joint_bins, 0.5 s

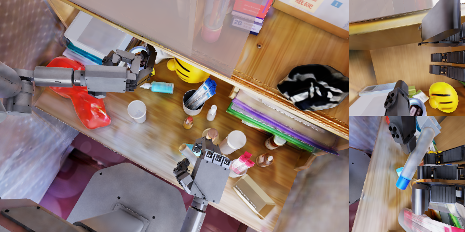R joints -130 104 -141 115 49 29 110, 377 -123 159, 22 58 -79, -92 40 3, 18, tips -59 -73 131, -65 -107 130, -32 -99 105, -6 -90 64. L joints -39 121 -104 123 29 -83 80, 531 177 305, 85 42 -31, 50 -83 25, 70, tips -58 72 136, -71 149 129, -50 177 130, -11 105 33. Camera 247 -128 1093, 23 12 -97, 47 -88 0

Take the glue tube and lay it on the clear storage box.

128 128 128 128 128 128 128 31 128 128 128 128 128 128 128 128 128 128 128 128 195 125 175 49 208 108 194 142 128 128 128 128 129 128 128 129 128 128 128 128
